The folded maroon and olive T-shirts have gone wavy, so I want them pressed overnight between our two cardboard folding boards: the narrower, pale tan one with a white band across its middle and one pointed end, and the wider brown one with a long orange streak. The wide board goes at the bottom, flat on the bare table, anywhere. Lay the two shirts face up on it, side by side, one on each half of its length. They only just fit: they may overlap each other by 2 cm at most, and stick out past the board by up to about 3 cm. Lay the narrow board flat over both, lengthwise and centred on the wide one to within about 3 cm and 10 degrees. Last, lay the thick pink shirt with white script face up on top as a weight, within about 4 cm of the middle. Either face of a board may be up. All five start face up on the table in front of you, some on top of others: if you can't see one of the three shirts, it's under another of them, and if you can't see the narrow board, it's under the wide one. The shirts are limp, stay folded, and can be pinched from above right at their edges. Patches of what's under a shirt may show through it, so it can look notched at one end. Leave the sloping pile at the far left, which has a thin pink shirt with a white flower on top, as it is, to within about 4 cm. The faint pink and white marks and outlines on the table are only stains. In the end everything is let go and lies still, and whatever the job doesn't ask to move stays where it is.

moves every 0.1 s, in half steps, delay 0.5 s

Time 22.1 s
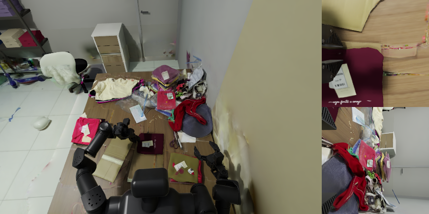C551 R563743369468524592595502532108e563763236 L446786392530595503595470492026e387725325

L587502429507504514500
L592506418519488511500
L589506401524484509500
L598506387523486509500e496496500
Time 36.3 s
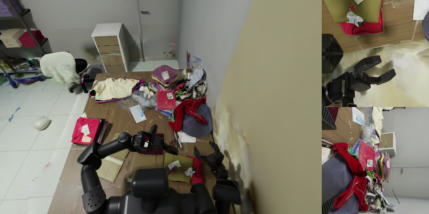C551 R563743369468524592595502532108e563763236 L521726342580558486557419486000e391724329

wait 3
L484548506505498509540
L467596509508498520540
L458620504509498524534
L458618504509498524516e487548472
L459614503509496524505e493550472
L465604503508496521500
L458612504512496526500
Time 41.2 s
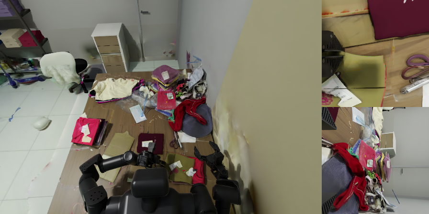C551 R563743369468524592595502532108e563763236 L499794347542590510589461478009e387742317

L503486499499500497491
L505470498
L509434500499500488491
L513406500498500481491
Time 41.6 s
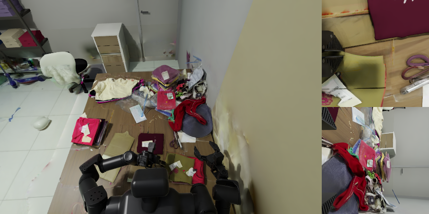C551 R563743369468524592595502532108e563763236 L499794347542590510589461478009e387742317

L512386503498500477491
L514376502498500477491
L514374504498500477491
L514372502498500477491e497488505
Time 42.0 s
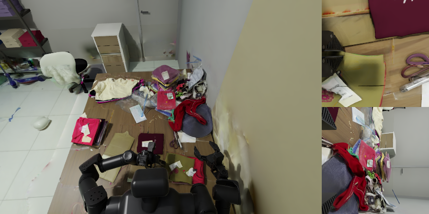C551 R563743369468524592595502532108e563763236 L500790347544589509588459478009e386741317

L512374503497498479491e501492507
L515372501498498477491
L515372501498500477491
L516372499498500477491
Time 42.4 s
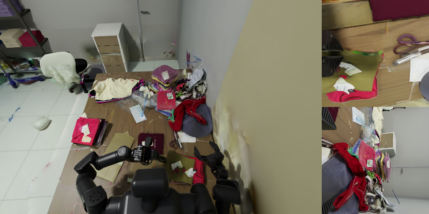C551 R563743369468524592595502532108e563763236 L503768346557582505581445480009e383736318

L510422502500500487491
L504470502e509508504
L501496498e507512499
hold
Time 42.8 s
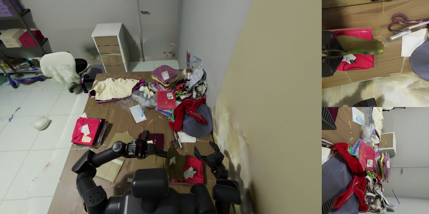C551 R563743369468524592595502532108e563763236 L505747346568574503573434483009e383733319

hold
hold
hold
hold
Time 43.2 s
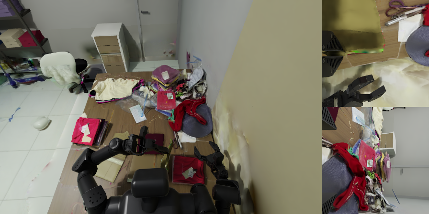C551 R563743369468524592595502532108e563763236 L507731345574567502566427484009e384731321

hold
hold
hold
hold
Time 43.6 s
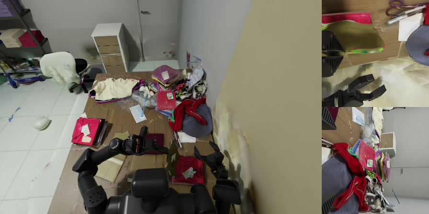C551 R563743369468524592595502532108e563763236 L507731345575567502566427484009e384732321

hold
hold
hold
hold
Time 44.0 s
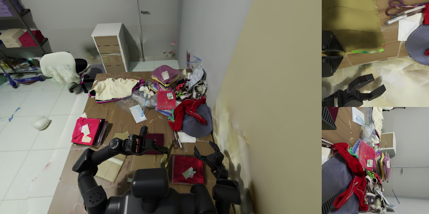C551 R563743369468524592595502532108e563763236 L507731346575567502566427483009e384732321

hold
hold
hold
hold
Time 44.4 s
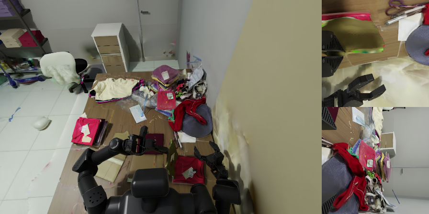C551 R563743369468524592595502532108e563763236 L507731346575567502566427483009e384732321

hold
hold
hold
hold
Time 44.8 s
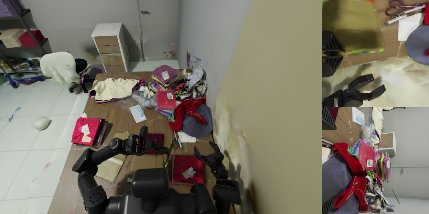C551 R563743369468524592595502532108e563763236 L507731346575567502566427483009e384732321

hold
hold
hold
hold
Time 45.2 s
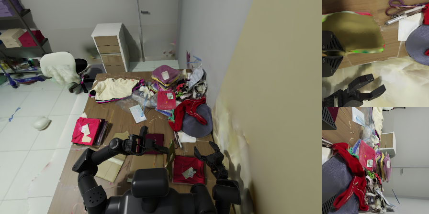C551 R563743369468524592595502532108e563763236 L507731346575567502566427483009e384732321

hold
hold
hold
hold
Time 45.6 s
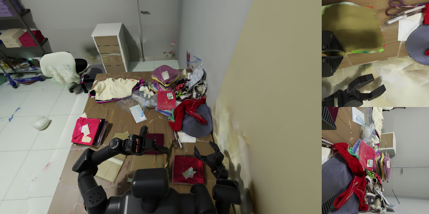C551 R563743369468524592595502532108e563763236 L507731346575567502566427483009e384732321

hold
hold
hold
hold
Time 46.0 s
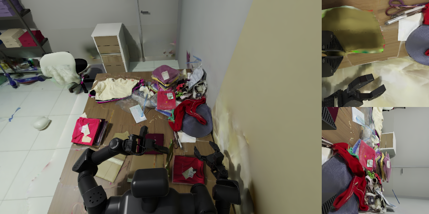C551 R563743369468524592595502532108e563763236 L507731346575567502566427483009e384732321

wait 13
L479504483499490488491
L456508466497482479491
L444516455494480475491
L446516455494480475491e417514372
L442530468495486491491e434494391
L440540478498492504491
